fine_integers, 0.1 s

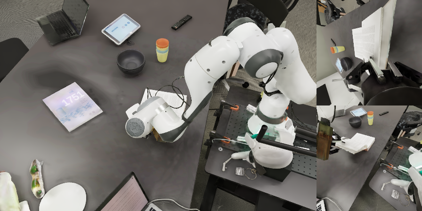R 496 251 126, 15 -62 -77, -15 75 -64, 42. Camera 152 926 1166, 26 -58 -77, -91 -41 0
49611,25137,12598,-2935,28581,-10336,4230

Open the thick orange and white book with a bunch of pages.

50015,27757,7744,-2802,28734,-10678,5710
